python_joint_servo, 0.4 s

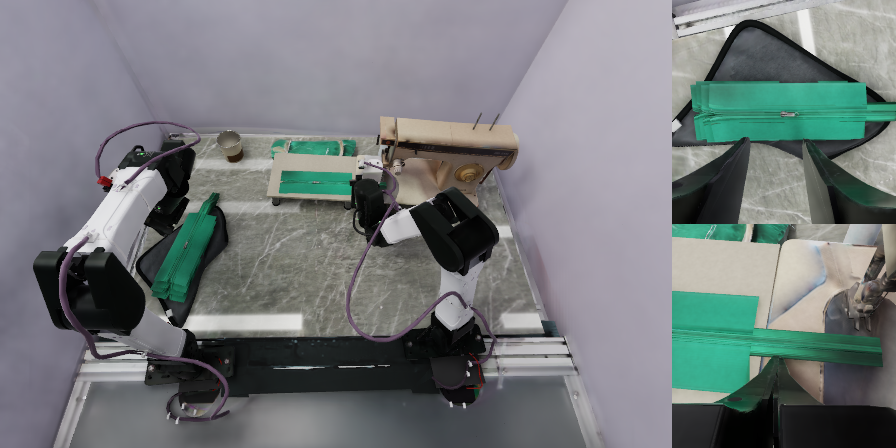R joints 27 110 45 45 28 10, 448 -153 80, 96 -4 -28, -4 -100 0, 0. L joints -6 93 81 -75 -40 -78, 302 351 177, 14 62 -77, 96 -28 -5, 45. Camera -134 -8 861, 51 -7 -86, -9 -100 2
right.servo_j([0.478, 1.917, 0.778, 0.789, 0.491, 0.166])
right.gripper.move(0.000)
left.servo_j([-0.113, 1.616, 1.409, -1.303, -0.694, -1.363])
left.gripper.move(0.045)

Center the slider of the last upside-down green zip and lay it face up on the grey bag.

right.servo_j([0.486, 1.893, 0.771, 0.752, 0.504, 0.172])
left.servo_j([-0.113, 1.614, 1.412, -1.311, -0.695, -1.364])
